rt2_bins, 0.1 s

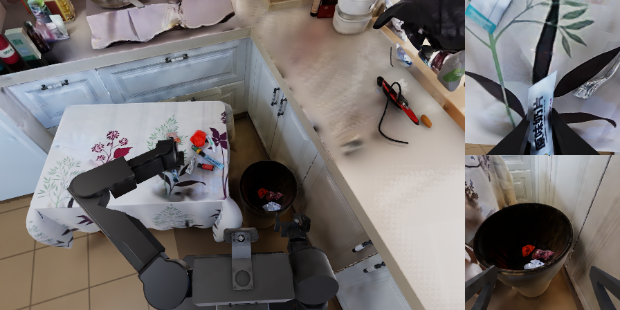R 286 -231 -77, 94 2 -34, 3 -100 1, 99. L 451 252 44, -2 0 -100, 12 -99 0, 18. Camera -103 35 1054, 52 -2 -85, -3 -100 1

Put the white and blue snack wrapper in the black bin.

0 128 128 128 128 128 128 2 130 125 137 128 126 128 255
